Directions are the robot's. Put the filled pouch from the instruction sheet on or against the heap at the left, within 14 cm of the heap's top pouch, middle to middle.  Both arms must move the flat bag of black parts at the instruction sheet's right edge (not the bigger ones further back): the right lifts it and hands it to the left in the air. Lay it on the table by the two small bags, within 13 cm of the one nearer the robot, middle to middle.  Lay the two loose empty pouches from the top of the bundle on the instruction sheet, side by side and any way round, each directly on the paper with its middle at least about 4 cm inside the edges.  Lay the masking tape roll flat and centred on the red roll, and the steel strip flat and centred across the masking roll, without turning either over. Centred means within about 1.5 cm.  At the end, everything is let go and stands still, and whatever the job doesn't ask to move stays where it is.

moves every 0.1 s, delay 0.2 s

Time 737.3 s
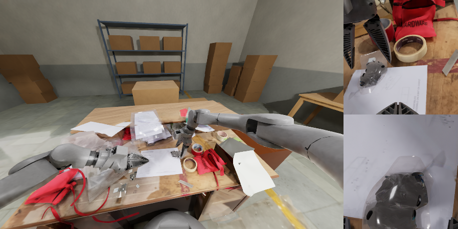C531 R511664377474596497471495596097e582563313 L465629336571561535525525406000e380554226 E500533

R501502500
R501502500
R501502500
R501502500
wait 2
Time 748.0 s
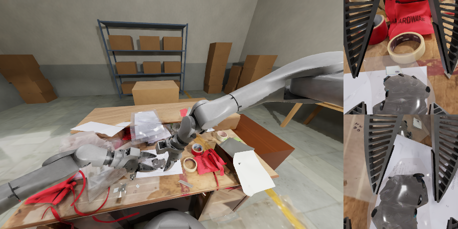C531 R486632339461591517470470591095e593522317 L475639340572562532521524405064e379555240 E500533

hold
hold
hold
hold
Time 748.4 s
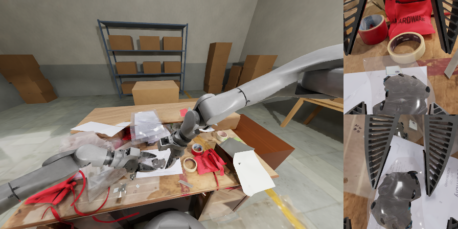C531 R488628339461590518470470590095e595518316 L475639340572562532521524405064e379555239 E500533

L494503496498500499500e500502497
L478514486494498496500e502507485
L457526470490495492500e504512469
L440538450487493490500e506514456
L431543434486492491500e508510451
L436538432488492493500e508505455
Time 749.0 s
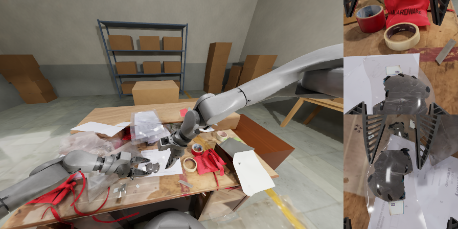C531 R488628339461591517470470590095e595518315 L466643335574560530525517405064e380557234 E500533

L457525448492494496500e506501469
L482511474496497498500e503500485
L497501492
L500498500
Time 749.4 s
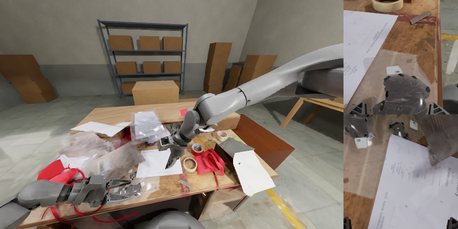C531 R488628339461591517470470590095e595518315 L442657312576558528535500406064e383560218 E500533

L500497500
L501497500
L501497500
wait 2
L500507501e501505503
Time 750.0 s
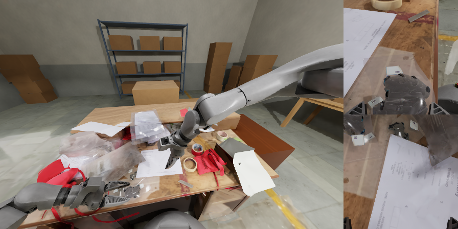C531 R488628339461591517470470590095e595518315 L441658310577558528535499406064e383560217 E500533

L501520502e503513509
L500524503e504515510
L498512505e502508506
L498503504
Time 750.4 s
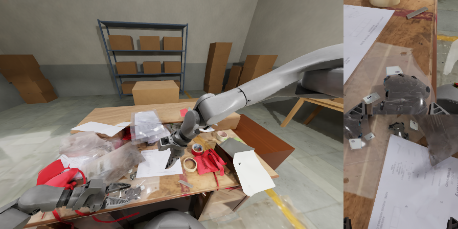C531 R488628339461591517470470590095e595518315 L442663309577557528535498406064e384562218 E500533

L499502501
L499502500
L500502500
hold
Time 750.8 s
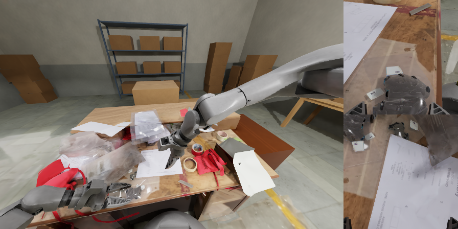C531 R488628339461591517470470590095e595518315 L442664310577557528535499406064e384564220 E500533

R500500500500500500460 L500501500500500500520
R500500500500500500460 L500501500500500500520
R500500500500500500460 L500500500500500500513
R500500500500500500483
R500500500500500500491
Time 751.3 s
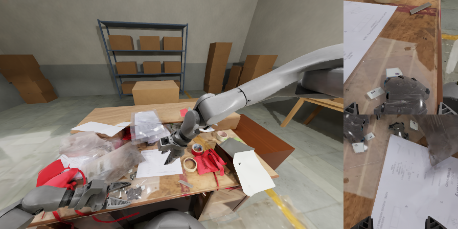C531 R488628339461591517470470590048e595518315 L442664310577557528535499406082e384564220 E500533

hold
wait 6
L498498501e500499499
L494492505500498501500e499495495
L488484510499495502500e498490490
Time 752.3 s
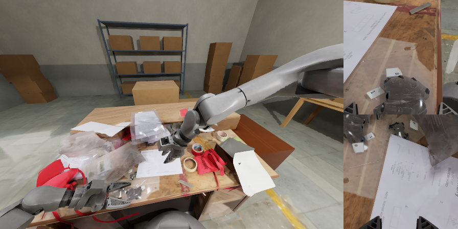C531 R488628339461591517470470590035e595518315 L441664310577557528535499406083e384564219 E500533

L484477511497494503500e497485486
L482471510496493504500e497481484
L480465508496492504500e497477481
L480462503495492505500e497474480
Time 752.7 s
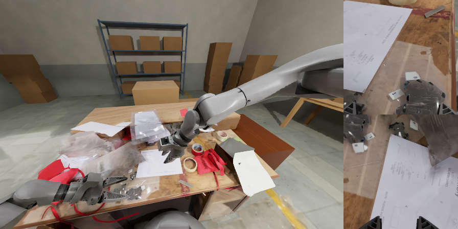C531 R488628339461591517470470591035e595518315 L436658315573560532540500408083e384560217 E500533

L481462498494493507500e498471480
L484462493493494508500e498469481
L487464488492494508500e499468483
L491468482492495508500e500469484
